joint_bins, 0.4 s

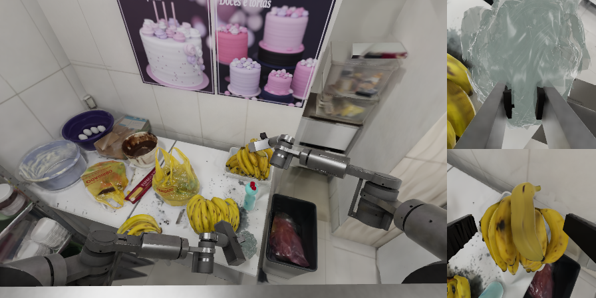R joints 144 -78 14 44 25 -44 -128, 804 -188 280, 61 19 -77, 29 -96 -1, 96. L joints 56 99 11 -37 -33 30 -27, 374 -85 78, 17 -47 -87, -94 -35 1, 14. Torso joints 433. Base. Camera 61 -1 1087, 67 0 -75, -1 -100 0

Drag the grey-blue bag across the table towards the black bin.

128 128 128 128 128 128 128 255 127 129 131 131 124 125 129 0 128 128 128 128
